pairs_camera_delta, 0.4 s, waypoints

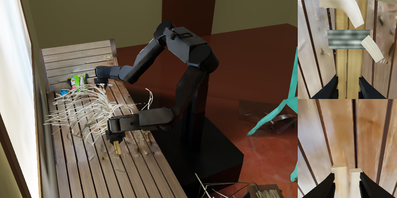R -354 -69 2150, -1 82 57, 97 -13 21, 36. L -186 251 1600, -4 74 67, 96 -15 22, 26. Base. Camera 1216, 0 -83 -56

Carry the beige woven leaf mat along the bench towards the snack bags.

R: position x=-17 y=-1 z=+29 rotation rx=+0.1 ry=-1.2 rz=-0.8 grip=-26 | L: position x=-2 y=-4 z=+33 rotation rx=+0.4 ry=-1.1 rz=-0.3 grip=-16 | base forward=+0 left=+0 turn_left=+0.0
